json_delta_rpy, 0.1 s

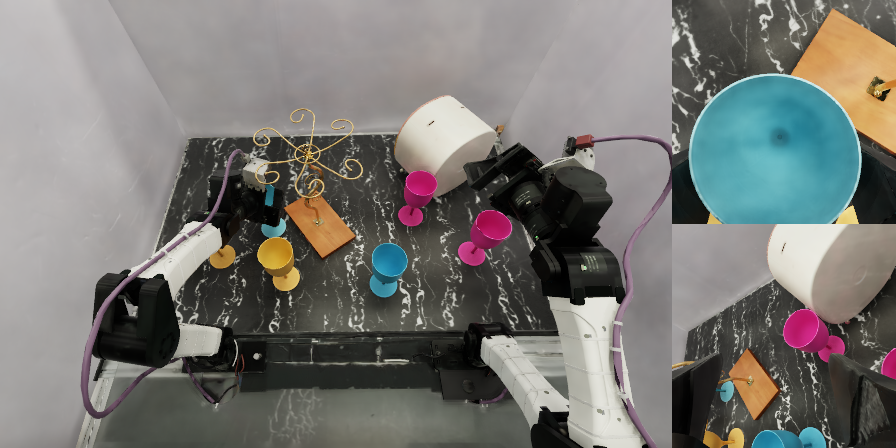R 270 -274 356, 97 4 -25, -12 -81 -57, 88. L 372 219 121, 74 -30 -60, -38 -93 0, 88. Camera -125 10 852, 51 2 -86, 0 -100 -3

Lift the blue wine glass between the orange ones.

{"left": {"position": {"x": -0.9, "y": 0.1, "z": -0.7}, "rotation": {"roll": 0.1, "pitch": 0.2, "yaw": 0.0}, "grip": 0.83}}
